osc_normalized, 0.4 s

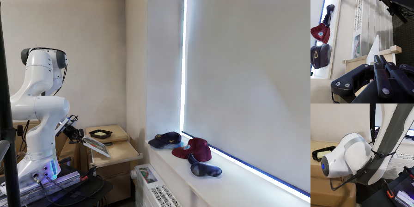R 316 114 113, 14 -85 -50, -51 37 -77, 2. Camera -377 -814 531, 88 45 -13, 46 -89 1

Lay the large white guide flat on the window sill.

[-0.003, 0.002, 0.006, -0.007, -0.001, 0.000, 0.99]
